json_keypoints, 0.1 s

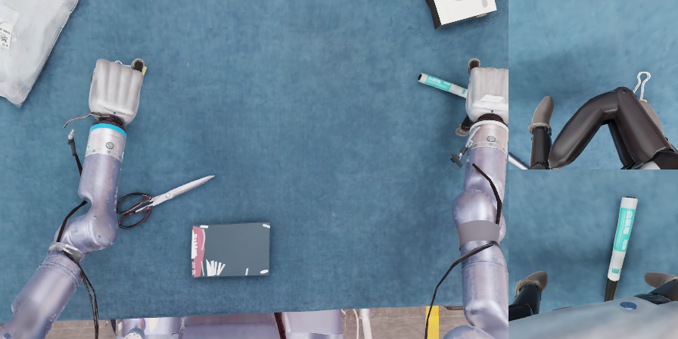R 584 -455 47, -3 1 -100, 98 -21 -3, 104, tips -13 69 146, -15 167 138, -22 84 85, -39 81 76, -54 84 60. L 595 193 22, -2 2 -100, 98 -22 -2, 105, tips 10 72 144, 16 169 138, 26 84 89, 39 86 72, 55 87 60. Camera 442 -9 946, 2 -5 -100, -1 -100 5
{"right": {"points": [588.0, -456.1, 166.5, 523.6, -442.2, 48.6, 644.8, -467.9, 44.5], "thumb": [-12.5, 69.2, 145.9], "index": [-15.5, 167.1, 138.2], "middle": [-21.9, 83.9, 84.9], "ring": [-39.1, 81.1, 76.1], "little": [-54.4, 83.9, 60.3]}, "left": {"points": [597.3, 190.7, 142.1, 656.2, 178.9, 20.9, 534.3, 206.4, 23.3], "thumb": [9.8, 71.6, 144.4], "index": [16.3, 168.5, 138.3], "middle": [25.6, 83.7, 88.8], "ring": [38.8, 86.5, 72.0], "little": [55.2, 87.5, 60.2]}}

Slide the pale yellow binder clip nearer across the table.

{"left": {"points": [593.6, 190.8, 141.0, 652.1, 178.8, 19.7, 530.8, 206.0, 22.2]}}
